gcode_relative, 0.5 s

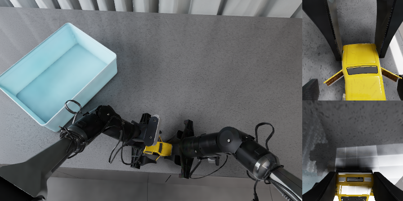R 254 -32 21, 8 60 -80, -99 13 0, 42. L 265 13 21, -13 -65 -75, -99 17 2, 88. Camera 112 22 686, 42 1 -91, 2 -100 0

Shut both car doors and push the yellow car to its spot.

T1 G91 G1 X-1.0 Y1.2 Z0.3 A0.1 B0.2 C0.2 S35.3
T2 G91 G1 X-0.5 Y14.1 Z13.2 A0.0 B0.0 C0.0 S88.2
